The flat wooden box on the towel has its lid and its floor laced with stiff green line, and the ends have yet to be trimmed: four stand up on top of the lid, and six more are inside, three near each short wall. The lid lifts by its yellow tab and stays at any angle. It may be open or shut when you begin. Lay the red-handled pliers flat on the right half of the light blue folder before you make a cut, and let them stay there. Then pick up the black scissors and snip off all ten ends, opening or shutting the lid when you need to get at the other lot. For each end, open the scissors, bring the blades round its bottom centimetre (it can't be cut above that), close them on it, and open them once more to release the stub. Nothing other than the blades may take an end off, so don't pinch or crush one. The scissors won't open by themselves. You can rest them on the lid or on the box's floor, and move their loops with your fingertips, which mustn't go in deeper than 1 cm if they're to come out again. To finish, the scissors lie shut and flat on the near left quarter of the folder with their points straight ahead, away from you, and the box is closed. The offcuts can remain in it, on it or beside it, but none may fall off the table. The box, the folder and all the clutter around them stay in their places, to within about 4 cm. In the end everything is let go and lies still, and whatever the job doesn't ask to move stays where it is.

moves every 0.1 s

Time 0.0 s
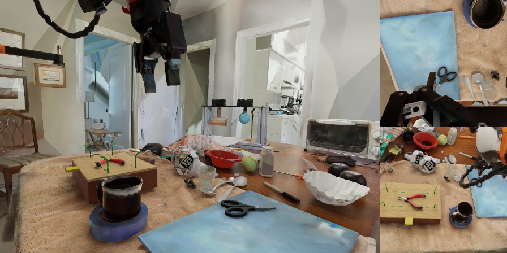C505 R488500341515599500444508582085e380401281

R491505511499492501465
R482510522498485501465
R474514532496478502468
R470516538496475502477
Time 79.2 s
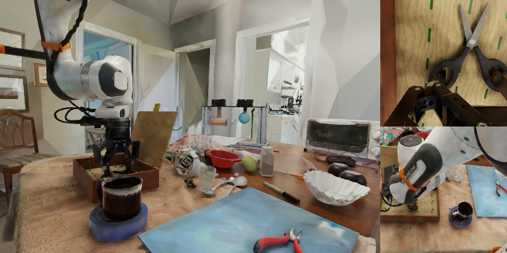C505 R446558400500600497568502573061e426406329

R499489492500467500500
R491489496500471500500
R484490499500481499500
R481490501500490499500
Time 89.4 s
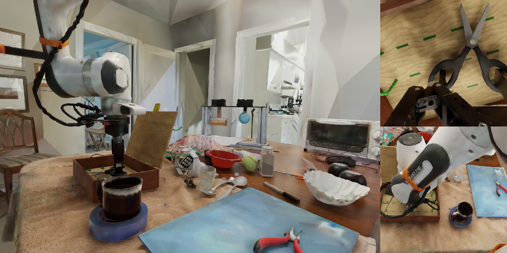C505 R446556402501600499462501592061e428405327

R503499495497430502500
R504498496497430502500
R504498496498430502500
R504498497498430502500e508501495
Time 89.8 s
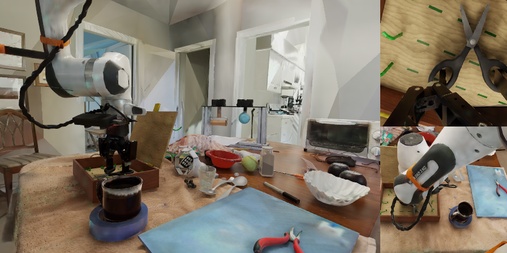C505 R446556402501600499408501538061e431406325

R505498498498430501500e508501495
R505497492498450501500
R505497487498470500500
R506496483498485500500
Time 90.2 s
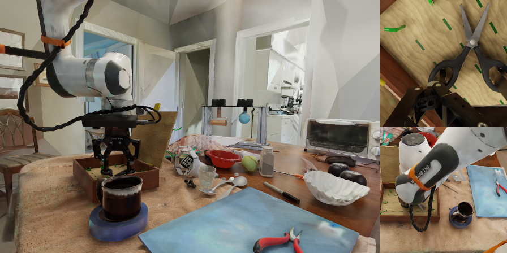C505 R446557401500600499400500493061e432406324

R506497482498492500500
R505496483498494500500
R506495484499496499500
R505494485499497499500
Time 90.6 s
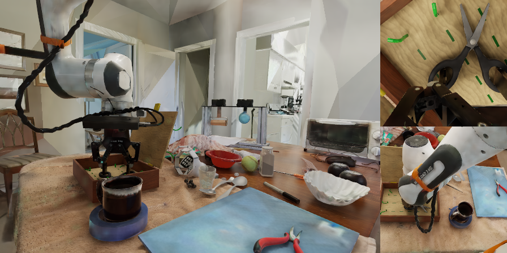C505 R446558397499600498401499489061e433406323

R505493485500497499500
R505493487500497498500
R505494488
R505493491
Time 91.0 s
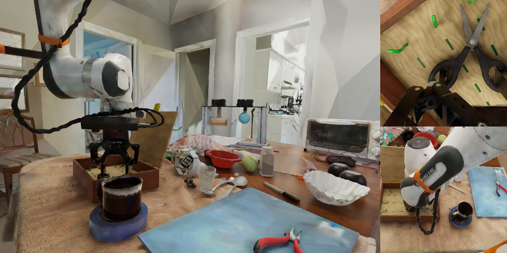C505 R446558395499600497401499489061e432405323

R506493493
R506493494
R507493495
R507493495
R507493495
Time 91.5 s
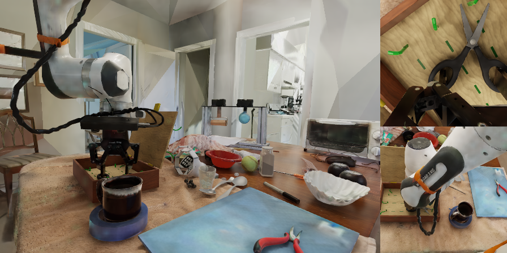C505 R447558394500600497401499488061e432405322

R506493495
R503495496
R500496498
R498498500
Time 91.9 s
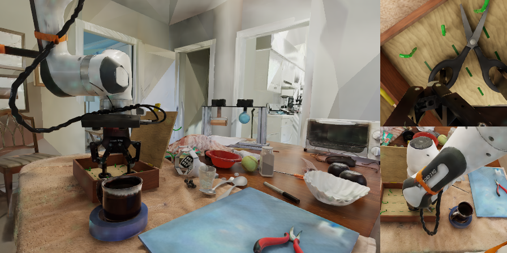C505 R448557393502600497401501486061e430404321

R498500501
R498501501
R499501501
hold
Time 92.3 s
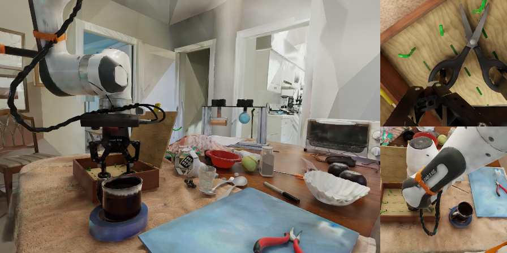C505 R448556393502600497401501486061e429404321

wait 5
R500504502
R499506502
R500506502
R500506502
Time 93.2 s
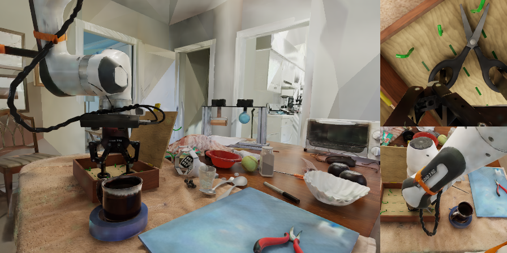C505 R448557393501600498401501487061e430404321

R501505502
R501504502
R502503502
R502503502
R502503502
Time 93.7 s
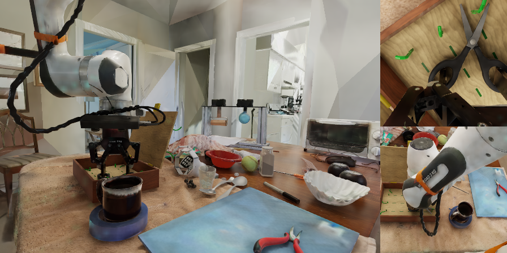C505 R448557393501600498401500486061e430404321

R501502503
R500501503
R499500503
hold
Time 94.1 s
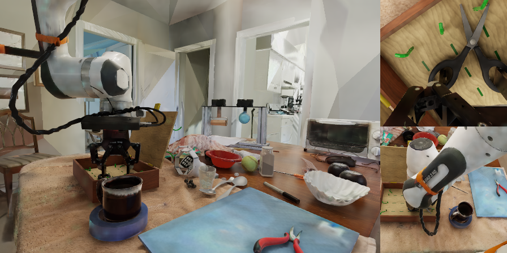C505 R448558394501600498401501486061e431405322

hold
hold
R501500498
R501500498
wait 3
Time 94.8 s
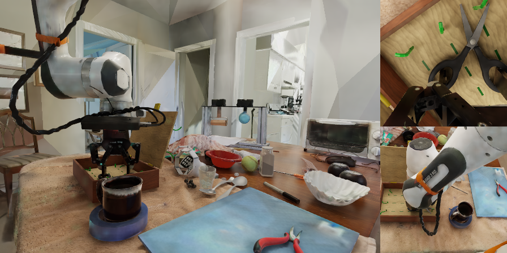C505 R448558394501600498401501487061e431405322

R500500499500500500460
R500500499500500500460
R500500499500500500460
R500500499500500500469
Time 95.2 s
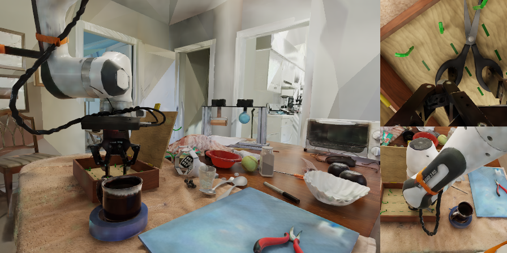C505 R448558394501600498401501487037e431405322

R500500499500500500478
R500500499500500500486
R500500498500500500490
R500500498500500500491
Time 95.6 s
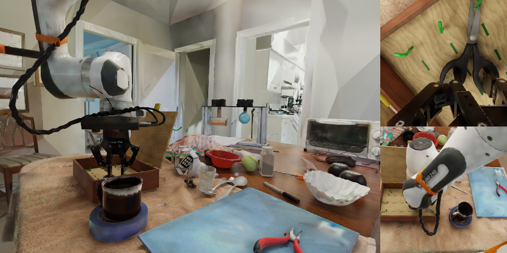C505 R448558394501600498401501487029e431405322

R500500498500500500491
hold
hold
hold
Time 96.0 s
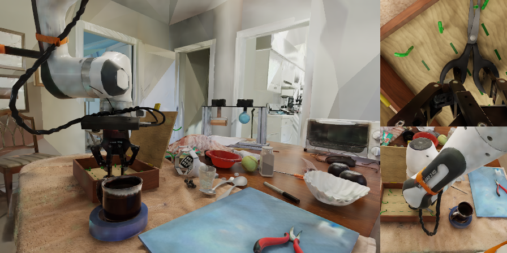C505 R448558394501600498401501487029e431405322

hold
hold
hold
hold
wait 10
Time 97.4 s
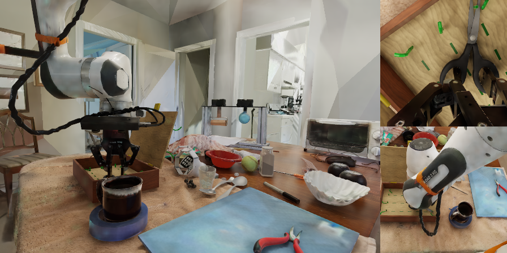C505 R448558394501600498401501487029e431405322

R501502496499500500520
R501504494499500500520
R501504494499500500519
R500503497500499500511
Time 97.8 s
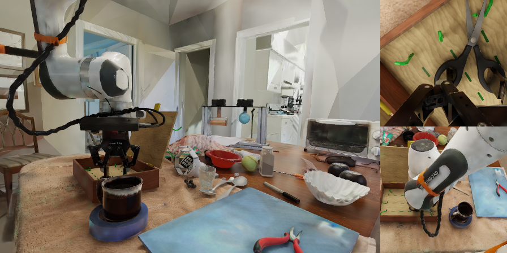C505 R448558392501600497401501488046e431405321

R500502501
R500501503
R500501504
R500501505
R500501505
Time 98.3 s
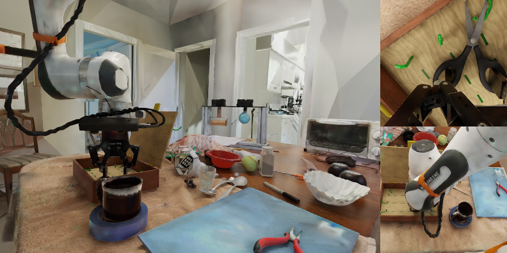C505 R448558391501600497401501488048e431404321

R500501505
R500501505
R500501505
R500501504
R500501504
R500501504
R500501504
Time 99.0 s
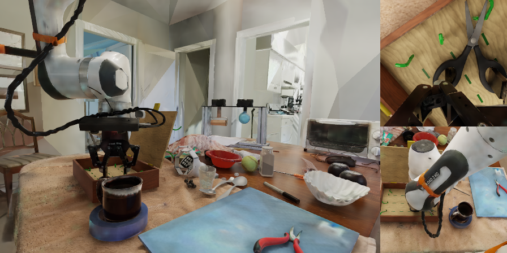C505 R448558391501600497401501487048e431404321

R500502504500501501513
R500502503500501501513
R499502503500500501511
R499501504
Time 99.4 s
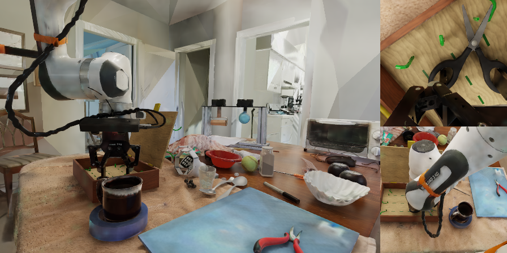C505 R448559391501600497401501487060e431405321

R499494505
R499487505
R498487512
R497488517
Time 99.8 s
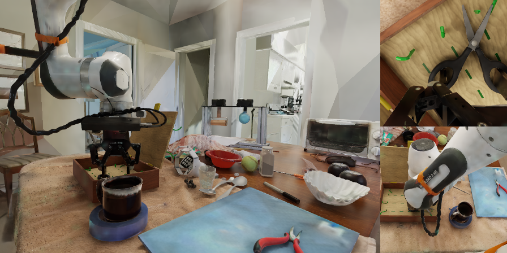C505 R448558394501600499401500486060e431405322

R496490522
R495493526
R480495522498498501500
R471497515498495501500
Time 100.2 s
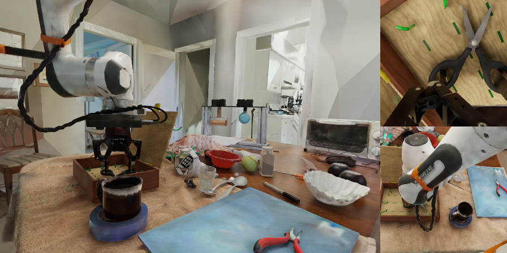C505 R446557400500600500402500483060e432406323

R467498507497494501500
R476497501497496500500
R487496498497499499500
R495496496498485499500
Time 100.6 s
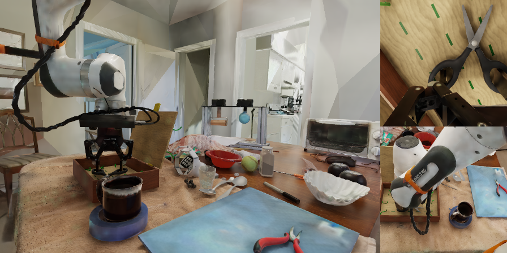C505 R439557402499600499403499476060e432406325

R498496495498471499500
R499496495498458499500
R500496495498452500500
R505496491498465500500
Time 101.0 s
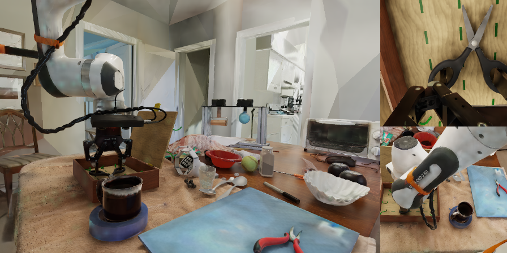C505 R439557402500600499419499441060e433406324

R509496488498480500500
R512496486498491499500
R511496485498496499500
R507495486498498499500
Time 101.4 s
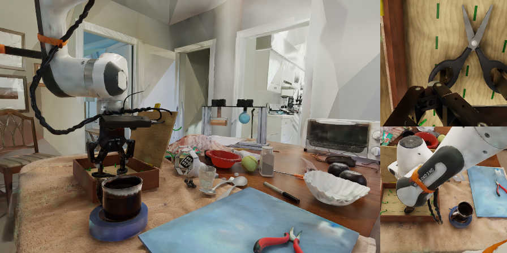C505 R442557400499600499427499432060e435407323

R505495487
R505495487
R505495487
R506495487
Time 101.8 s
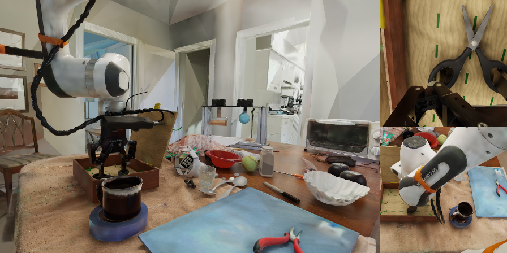C505 R444558398499600498427498431060e436407322

R505495488
R505496489
R503495491
R502495493
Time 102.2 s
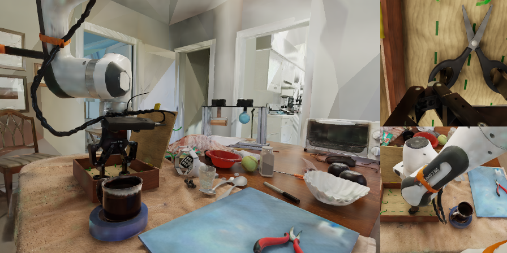C505 R445558396498600498427497431060e436407321

R502494494
R502494494
R502494494
R502494494
R502494495
R502494496
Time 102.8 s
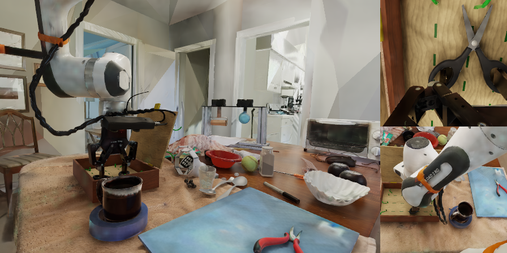C505 R445558395499600498427498431060e435406321

R501496497
R500497498
hold
hold
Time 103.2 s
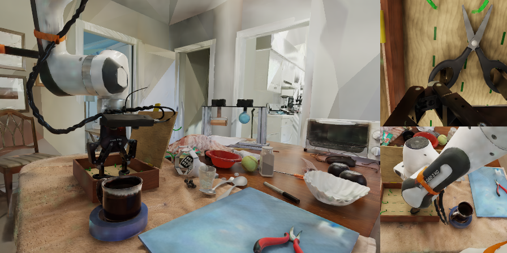C505 R445556395501600498428499431060e433405320

hold
R499501501
R499501502
R499501502
R499501502
R499501502
R499501502
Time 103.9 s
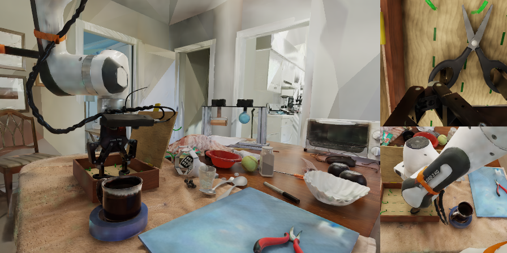C505 R445556394501600497427499431060e433405320

R499504502
R498506502
R499506502
R499505502
R500504503
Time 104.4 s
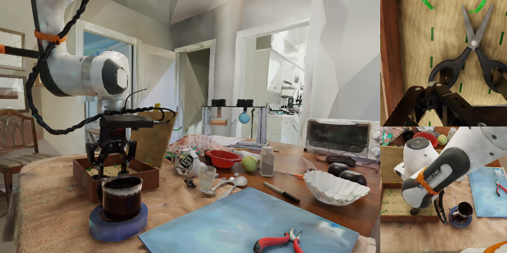C505 R445557394500600497427498432060e434405320

R501503503
R501503503
R501502503
R501502504
R501502504
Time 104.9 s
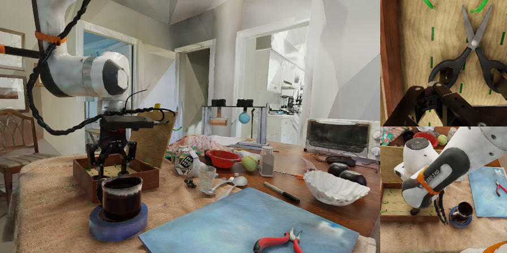C505 R445558394500600497427498431060e434405320

R501501503
hold
hold
hold
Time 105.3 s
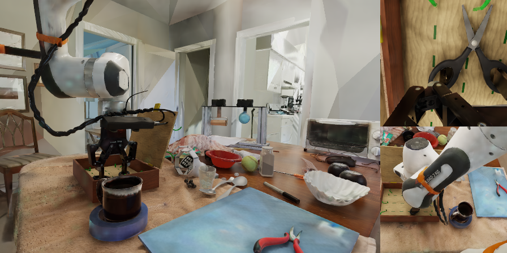C505 R445558395500600497427498431060e435406321

hold
R500500499500500500460
R500500499500500500460
R500500499500500500460
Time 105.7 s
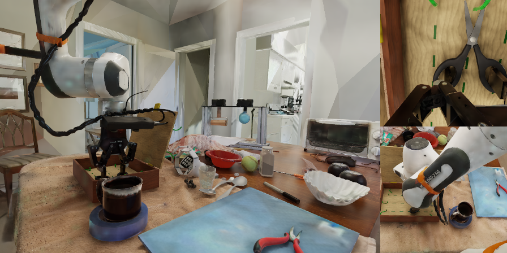C505 R445558395500600498427498431045e435406321

R500500499500500500470
R500500499500500500478
R500500499500500500487
R500500498500499500489
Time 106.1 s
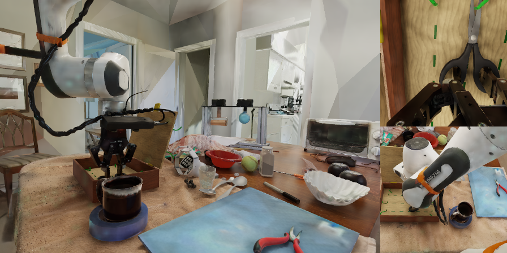C505 R445558395500600498427498432030e435406321

R500500498500499500490
R500500498500499500490
hold
hold
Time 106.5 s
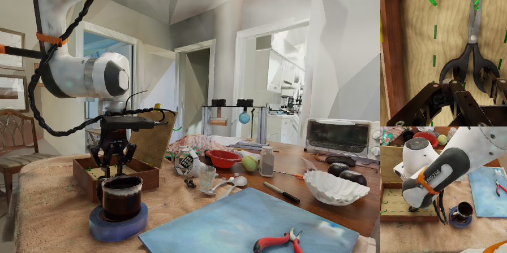C505 R445558395500600498427498432030e435406321

hold
hold
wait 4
R501502497500500500518
R503504495500500500518
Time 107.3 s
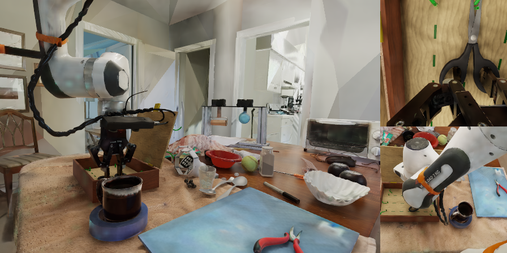C505 R445558395500600498428499431034e435406321

R503504495500500500518
R503503498500501500510
R502502499
R502502500
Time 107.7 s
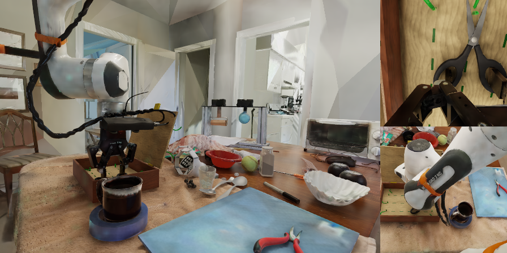C505 R445559394500600498428499430048e435406320

R502502500
R502502500
R502502500
R502501500
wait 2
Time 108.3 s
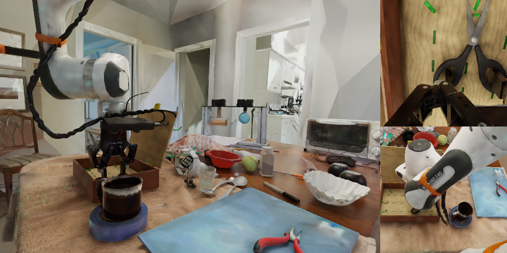C505 R446559394500600498428499431048e435406320

hold
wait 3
R500502501499501500513
R500502500499501500513
R500502500499501500511
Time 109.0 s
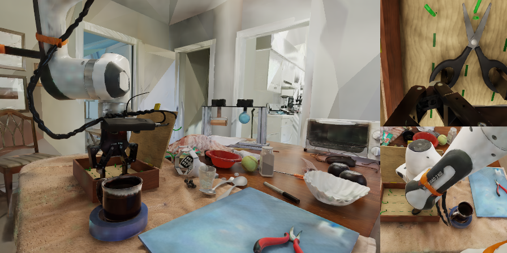C505 R446559393500600498428499431058e435406321

R499501502
R497494504
R497487504
R492487510
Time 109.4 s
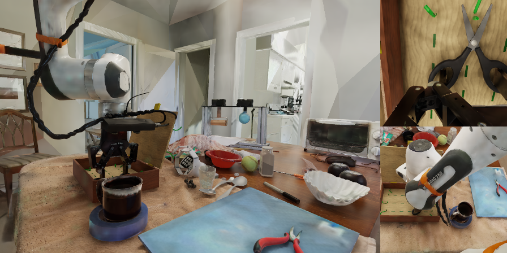C505 R446559394500600498427499431060e435406321

R487487515
R483488520
R479490523
R478492519499496500500
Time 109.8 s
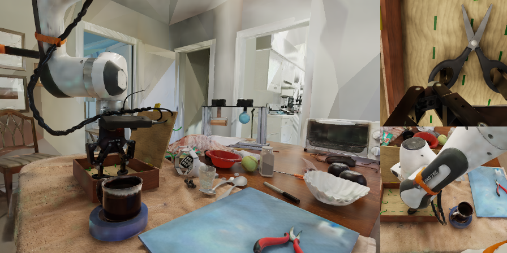C505 R442557398501600498428499431060e434406322

R480494514499491501500
R486495508499492501500
R492496505499494501500
R496496504499478501500
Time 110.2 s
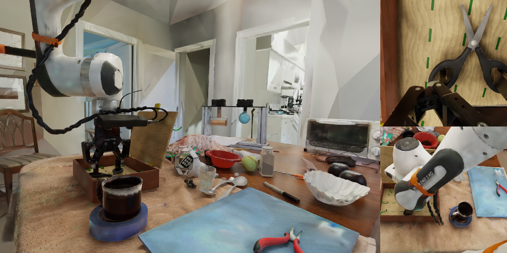C505 R439557399500600498433499426060e434406323

R497496504499462501500
R498495505499449502500
R499495505500443502500
R503495496500458502500
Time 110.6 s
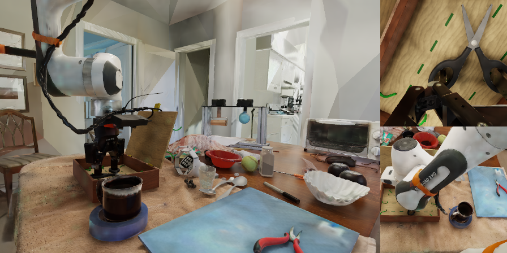C505 R438557399501600497472498404060e436407321

R506495485500474502500
R507495477500487501500
R507495474500493500500
R505494476500496499500
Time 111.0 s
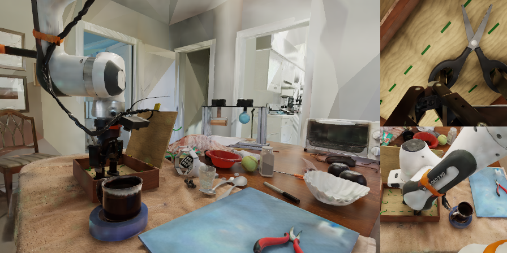C505 R441558393498600497486496401060e438407318

R507492484501497498500
R509491491501497498500
R507491497501498498500
R507492499
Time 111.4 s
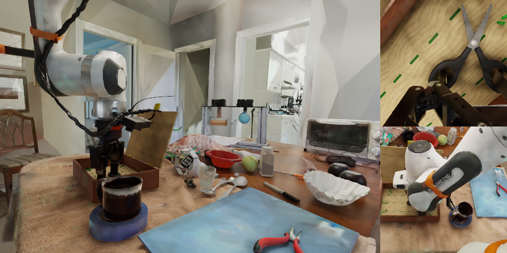C505 R443558390499600496487496401060e437406316

R507493500
R509493500
R510494500
R510495501
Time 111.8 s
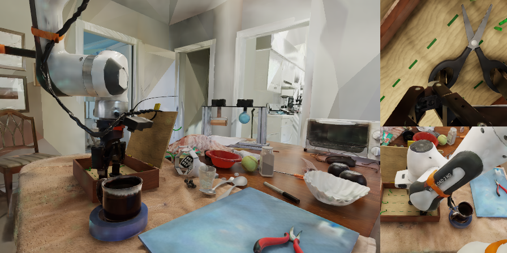C505 R445558389499600496487496401060e438406316

R509495502
R507495504
R505494505502498499500
R503494505502497499500
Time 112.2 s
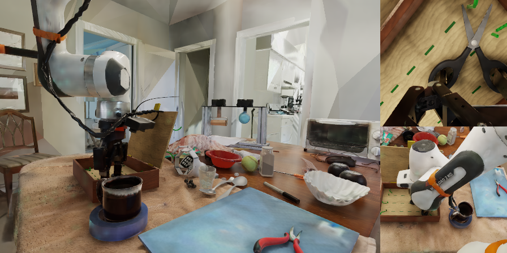C505 R446558388499600496486496401060e438406315

R503494506502497499500
R503494506502497499500
R502494505
R502495503e490496501
